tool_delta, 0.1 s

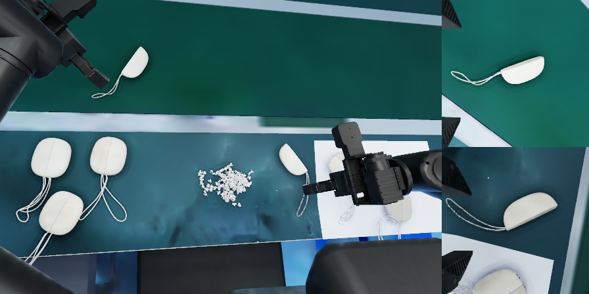R 414 756 126, 1 100 7, 97 -3 23, 75. L -184 715 396, 21 96 19, 68 -1 -73, 108. Camera 844, 18 94 28, 98 -19 0

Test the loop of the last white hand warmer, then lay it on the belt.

R494500514500496515485 L500500500500500500501
